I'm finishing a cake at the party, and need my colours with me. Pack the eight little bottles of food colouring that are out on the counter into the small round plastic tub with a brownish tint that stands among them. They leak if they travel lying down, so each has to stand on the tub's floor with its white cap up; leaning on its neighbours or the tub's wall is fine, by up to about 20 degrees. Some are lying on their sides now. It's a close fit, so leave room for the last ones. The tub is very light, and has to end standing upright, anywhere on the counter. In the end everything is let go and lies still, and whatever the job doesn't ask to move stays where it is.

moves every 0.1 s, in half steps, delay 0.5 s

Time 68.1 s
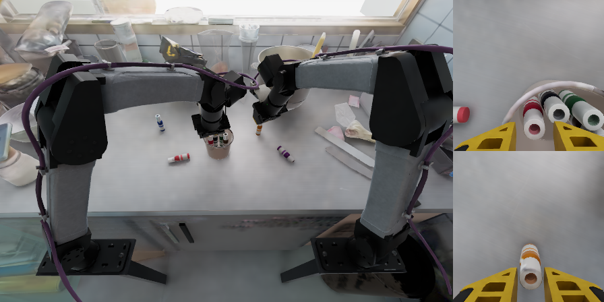C552 R530618377483593534590501544015 L484615357490593535595498530023

R469368486504486505490 L410418521495466504511
R456368468504482503490 L366454530491458509518
R442374448501478502490 L349466538491456509512
R429388432501476502490 L353474540494460505517
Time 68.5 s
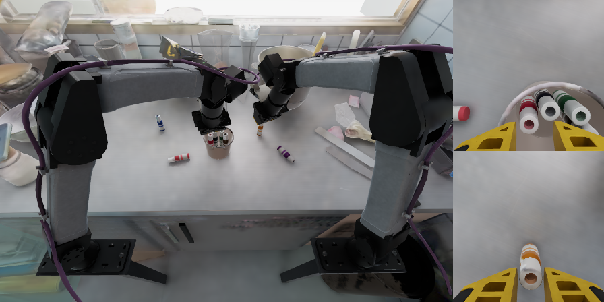C552 R530616376484594532590501544015 L486609359492593537595496530023

R425400428501478502490 L364472540499464503511
R420422423501478502490 L371484541501466502507
R417434425501480502490 L374494539501468502500
R416458428501480502490 L391514533501468502500
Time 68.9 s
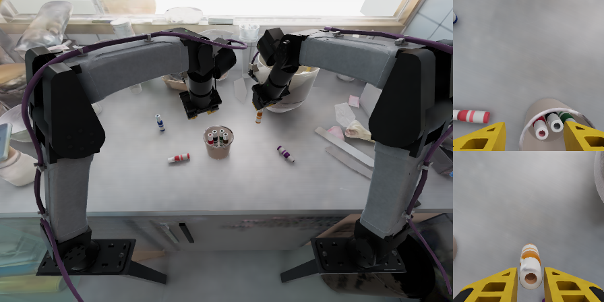C552 R526600376482593532588500547015 L474599366487593535590496543041

R416476432501482502490 L408534529501470502500
R426506445498484501490 L443544519501476502500
R434522456500484500490 L469544515503480501500
R451530477501488502490 L490534512503486501500
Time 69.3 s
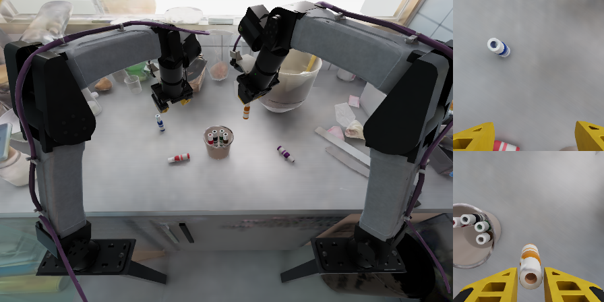C552 R512587366478593530580500559015 L451599375479593529579499562055

R464540491501492502490 L497526508501492502500
R475532503 L499520503500494504500
R478516511504498505490 L498516501500494504500
R477502513506498508490 L497516499497494504500
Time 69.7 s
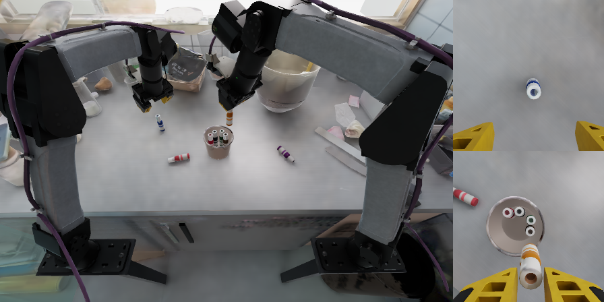C552 R499583353473593526572501570015 L435603379475594524569500573055

R479502512505498506490 L497516499497496504500
R481502511505498506490 L496514497
R482504509504498505490 L496506497
R484504508
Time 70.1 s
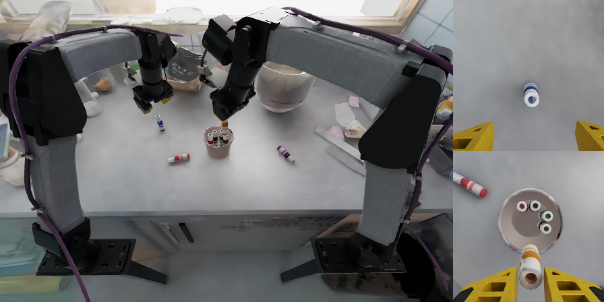C552 R497588349474594523569501572015 L435605380475593525567498574055

R488506503
R493506504
R496508502
R500508500
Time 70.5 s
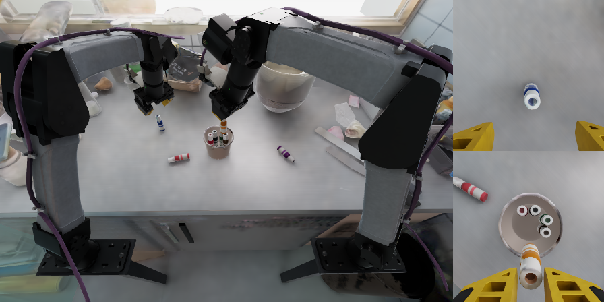C552 R496588350473593524569501572015 L435607380474594524565499576055

R500504500
hold
hold
hold
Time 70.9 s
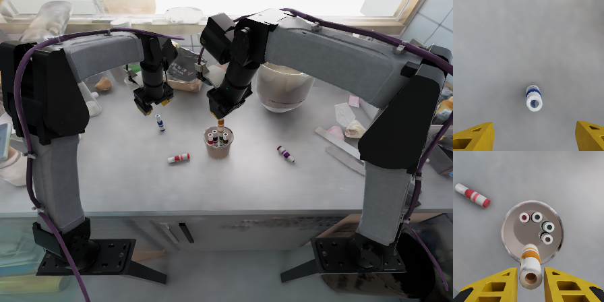C552 R494588351471592526569501573015 L435607380473593524565500576055

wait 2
R502510499 L498520505
R503524501 L495542509
R503532501 L495554512
R501528502 L494554516
R498516505 L494540519
R496508506506502504490 L494528519
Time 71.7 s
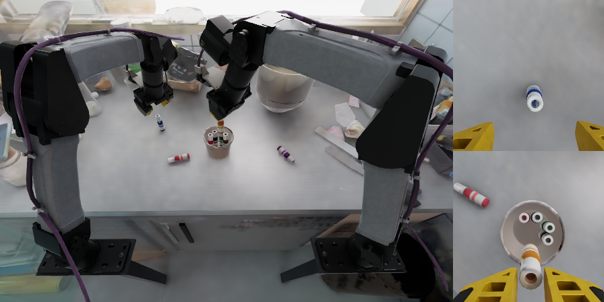C552 R494589351472592525568501573015 L434607380473593524565500576055

R496496506507502505490 L494514516
R496486506507502505490 L497508512
R497484504504502505490 L497508508
R501482502504502505490 L495508504
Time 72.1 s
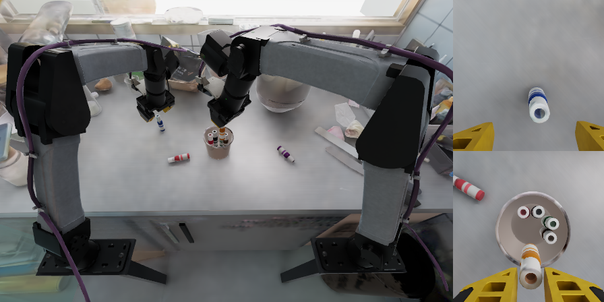C552 R494596350474594523568501573015 L434615380472593522565501576055

R501482502 L495508504
R501482502 L495508503
R503484501 L496506502
R502484499 L498504501
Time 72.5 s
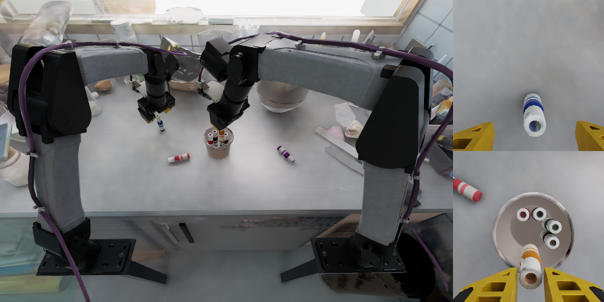C552 R494598351474594523568501573015 L434616381473593524564499576055

R504484498
R502482499
R502484499
R501490502
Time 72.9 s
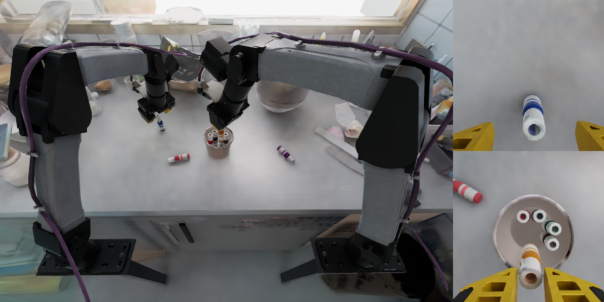C552 R494598351473593524568501573015 L433617382473593524565499576055

hold
hold
R499512503
R497522504501500502490
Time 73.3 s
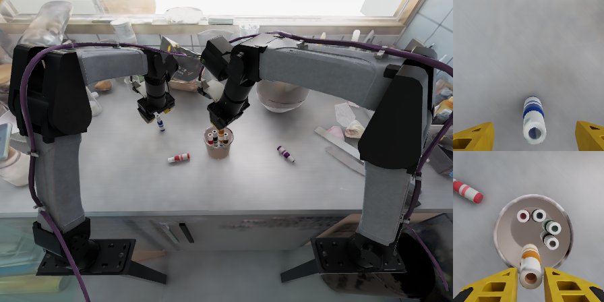C552 R494597351473593524568501573015 L433617382473593524565500576055

R503540505
R509550509
R509550514
R504546518505500506490
R503542521506500508490
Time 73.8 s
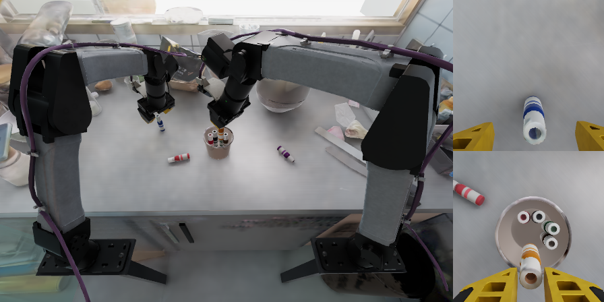C552 R494596351472593525568501573015 L433617382473593524565500576055

R504538522506500508490
R502526523506500508490
R502516521505498506490
R503510514504498503490
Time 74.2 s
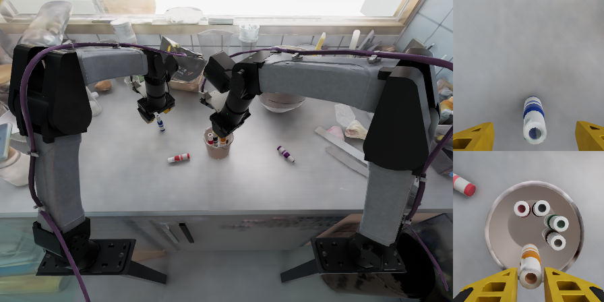C552 R495606350474594524568501573015 L433617382473593524565500576055

R506510508500498500490
R509510505
R509508505
R507506505
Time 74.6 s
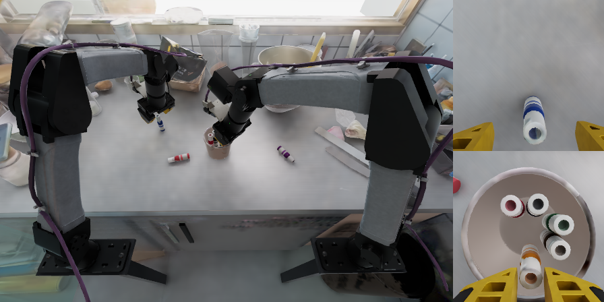C552 R496614351473593525569501572015 L433617382473593524565500576055

R507506505
R507506505
R507506505
R507506505
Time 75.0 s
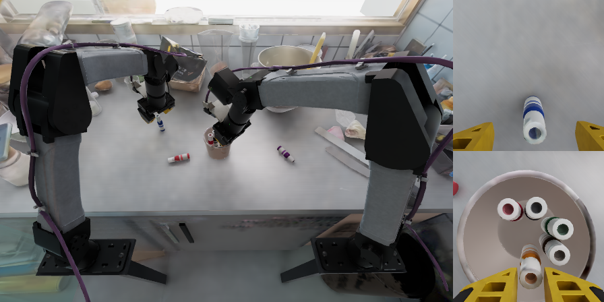C552 R496614351472592526569501572015 L433617382473593524565500576055

R504506503
R500506500
R498506496
R498506496
R498504496
R499504498
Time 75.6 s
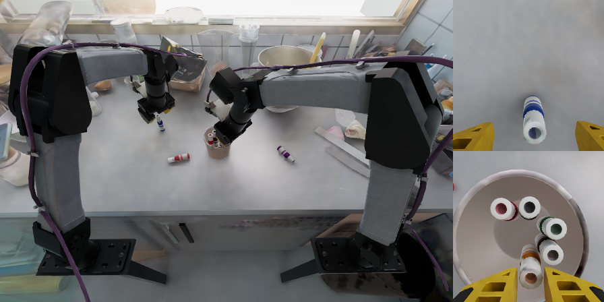C552 R497614352472592526569500572015 L433617382473593524565500576055

R499504498
R499504498
hold
hold
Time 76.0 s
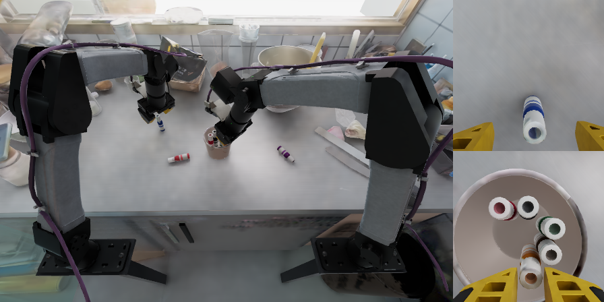C552 R497614352472593526569500573015 L433617382473593524565500576055

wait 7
R500502500500500500514 L500500500500500500460
R500502500500500500508 L500500500500500500460
R500502500499500498505 L500498500500500500472
L500498500500500500492
R500486500 L500498500500500500493
R500470500 L500498500500500500494
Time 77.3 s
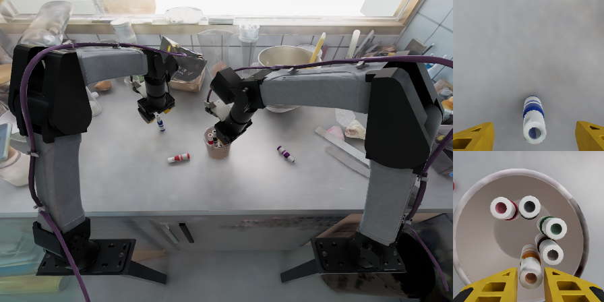C552 R497614352472593525569501573016 L433617382473593524565500576046

R500436500 L500488500500500500494
R500402500 L501480502
R544402490514506511505 L501450502
R592422475525512519505 L501420502
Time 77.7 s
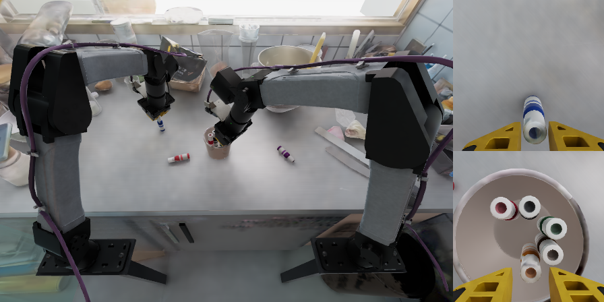C552 R497614352472593525569501573023 L433617382473593524565500576015

R639450461529516524509 L513394496511520508490
R640442481540518532507 L525388483517540516490
R624448500546514535509 L536388465520554523490
R616466501545510534506 L553368463532564524490
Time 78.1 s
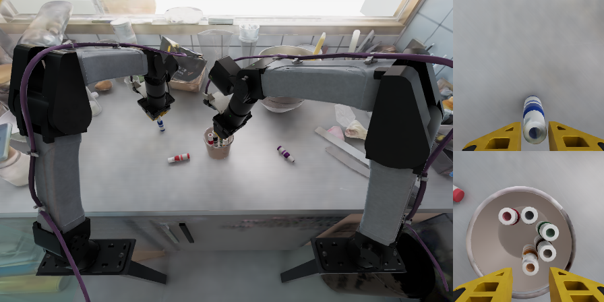C552 R496607353471592527569501573024 L433617382473593524565500576015

R613486499542508531506 L567360469541568520490
R611496495544506530500 L575368475544570517490
R602510495545504529500 L584384472541570511490
R596520496547502528500 L594398470537570507490
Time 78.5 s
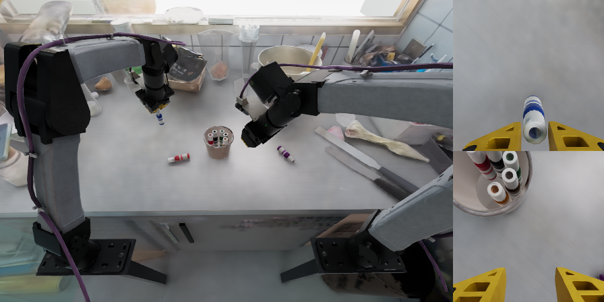C552 R520605344468587536575500566034 L435609381473592527572501570015

R572528503546500526500 L603408465530572503490
R553532508546496526500 L610414460526574498490
R521514516544492521500 L614426456515574495490
R505496524544492517500 L616436450507576492490
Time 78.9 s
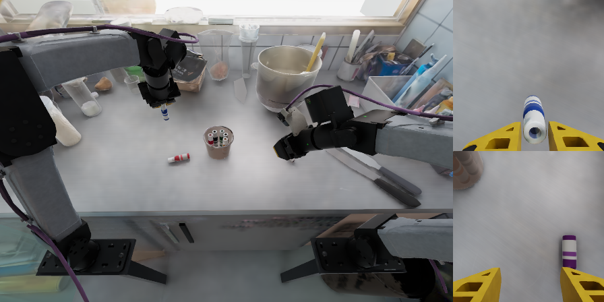C552 R543610339463577551582501558040 L447596373479587545591501541015

R492468533539490512500 L611448450498574492490
R492456533535492508500 L608450452494574492490
R493452530529494504500 L599458456488574495490
R493462521521496503500 L590480456481574502490
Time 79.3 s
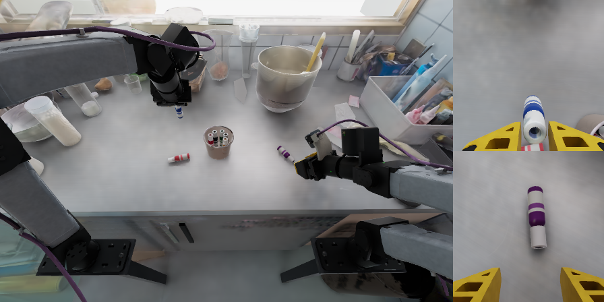C552 R559624334459568561586505551040 L462589366494583555600503506015

R496472515516496501500 L570508457476568510490
R497476512513498500500 L557516457475564512490
R497480508510498502500 L538508464482552509490
R499486507507500501500 L528494471487542504490
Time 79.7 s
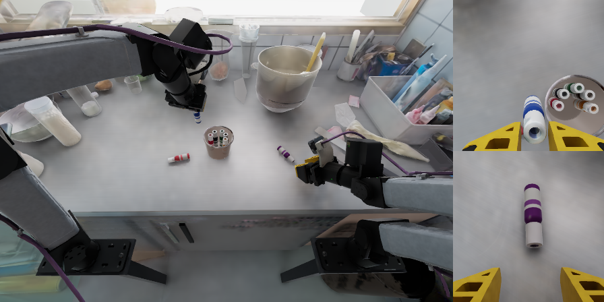C552 R560626335454559567584505553040 L477586358513585550596502472015

R500490504 L520482477494528501490
R501496502 L517476485498520496490
L514476489500512496490
L515476490502510495490
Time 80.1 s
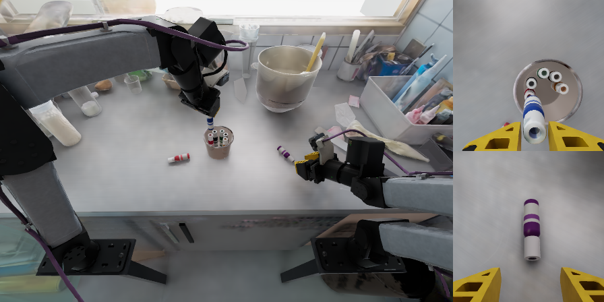C552 R559624337453555569584502555040 L486590355521592534583501445015

L514476493504508494490
L515476495504506494490
L515478495504506494490
L512480497502504495490
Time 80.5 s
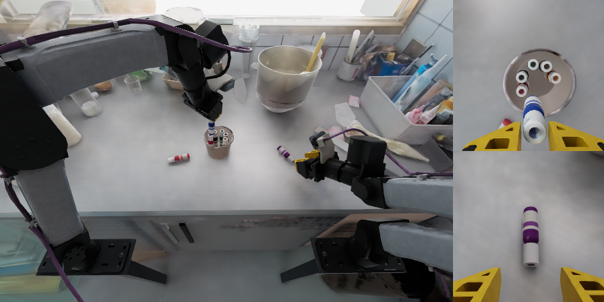C552 R559622338453553570583501555040 L487591353521594526576501436015

L507488496
L501494497
hold
hold
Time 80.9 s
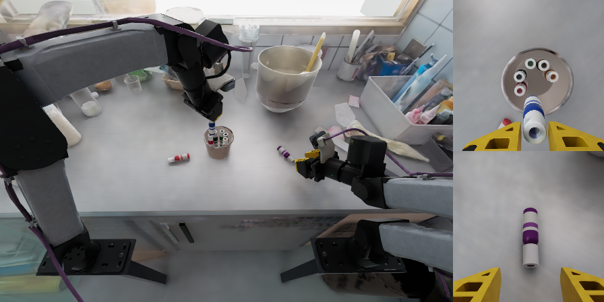C552 R559622338453553571583501555040 L488590352522594526575500434015

hold
R494522510 L499510498
R486544518 L500522496
R485552523 L502532495
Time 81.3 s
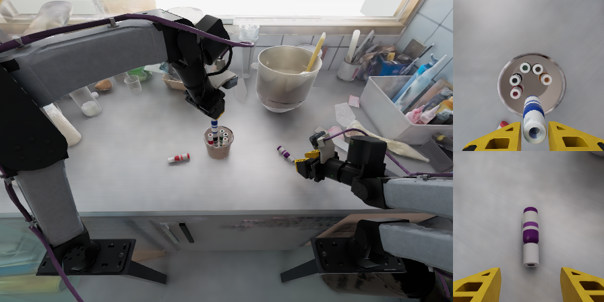C552 R559622338453553571583501555040 L490588352524593526574499433015

R486548527 L504534498
R492510535516504501500 L507524505506498495490
R495496536518504500500 L509516509507498492490
R498496523511504499500 L508504512509498491490
R499496516506504499500 L508490512509498491490
R499498512 L507484510509498491490
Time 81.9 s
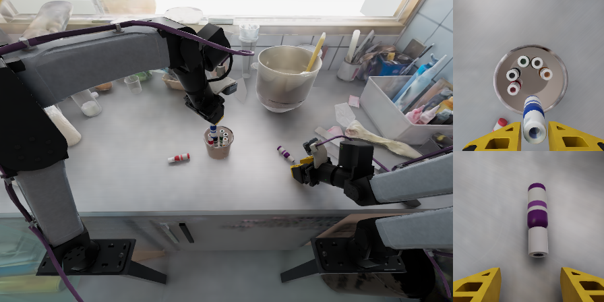C552 R557632338452558566583505556040 L489593350522595523574499432015

R499502507 L506484508507498492490
R501504506 L505484506507498492490
R500506504 L504484507507498492490
R502506504 L503486505505498493490
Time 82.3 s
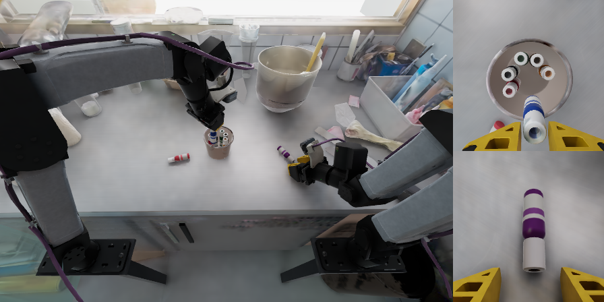C552 R557633341452554570583501556040 L489598350521595522573499432015

R500502504 L502486504505498496490
R500498504 L502492504
R500496504
R500496504
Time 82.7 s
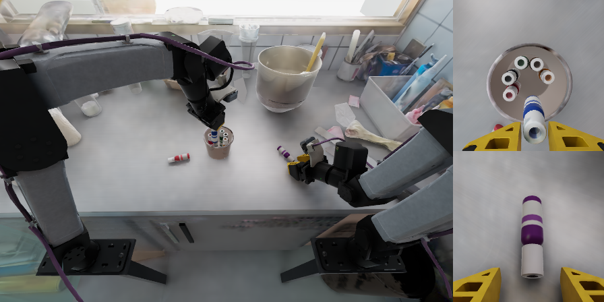C552 R556632342452552571583500556040 L489598350522595523573499432015

R500496504
R500496504
R500496504
R500496504
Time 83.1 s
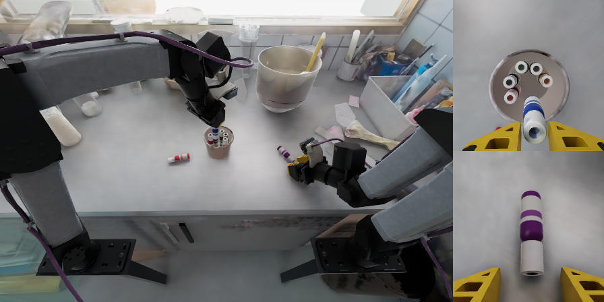C552 R557633341453554570584501555040 L490596351525593526573499432015

hold
hold
hold
hold
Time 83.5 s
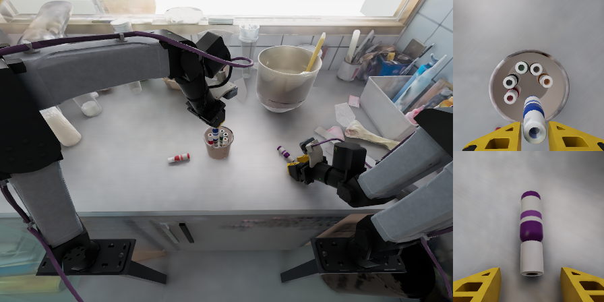C552 R557633342453553570584501555040 L490596351525593526574499433015

L500512500
L501524502502500499490
L495542504
L493550508
L495546512506500495490
L496542515510500493490
L496536520509500491490
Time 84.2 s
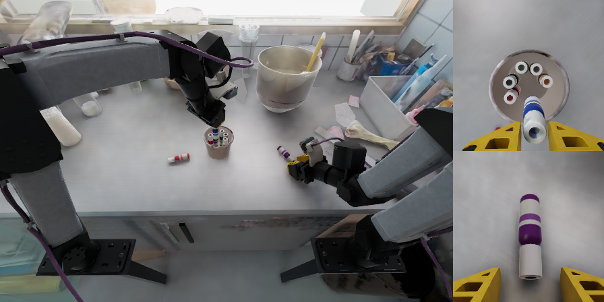C552 R556633342453553571584501555040 L490596351525593526574499433015

L498532523509500491490
L500522522510502493490
L502516517508502494490
L500510509505504497490
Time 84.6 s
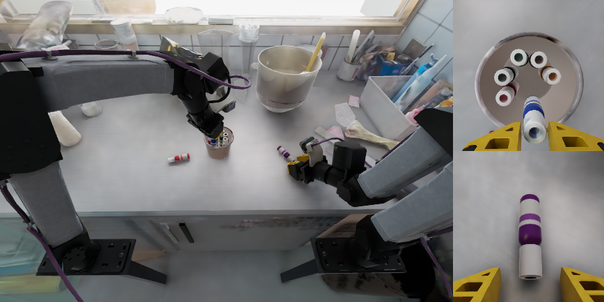C552 R556633342453553571584501555040 L488607349523595524574499433015

L495508504502504499490
L495504503
L495502503
L495500504
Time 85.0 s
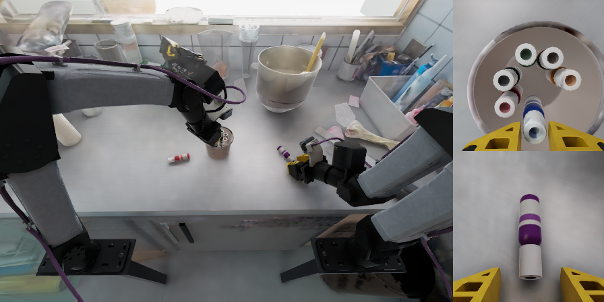C552 R556633342453553571584501555040 L487614350524594526575499434015

L495500504
L495500504
L497500504
hold
